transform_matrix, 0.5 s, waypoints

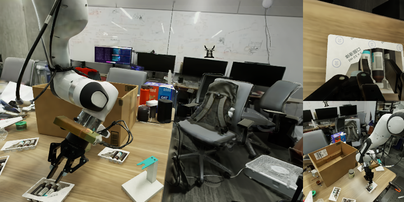R 358 46 62, -59 24 -77, -4 94 33, 22. Camera 27 -302 449, 95 17 -27, 20 -97 9
matrix: -0.809 -0.041 -0.587 0.358 -0.224 0.944 0.244 0.046 0.544 0.329 -0.772 0.062; gripper: 0.022

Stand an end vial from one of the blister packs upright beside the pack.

matrix: -0.803 -0.067 -0.592 0.350 -0.254 0.938 0.238 0.046 0.540 0.341 -0.770 0.017
